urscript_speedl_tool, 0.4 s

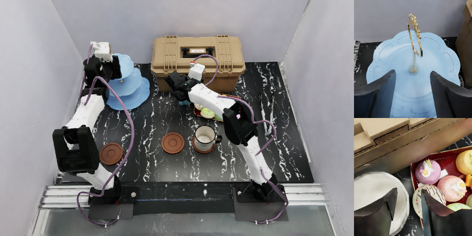R 68 839 655, 43 51 74, 88 -5 -47, 34. L -300 693 684, 4 20 98, 100 3 -5, 48. Camera 947, -2 86 51, 100 3 0

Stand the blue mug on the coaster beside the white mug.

speedl(in_tool([0.001, 0.000, 0.001, 0.00, 0.00, 0.00]), a=5) # right
rq_move(159) # right
speedl(in_tool([0.000, 0.000, 0.020, 0.00, 0.00, 0.00]), a=5) # left
rq_move(116) # left
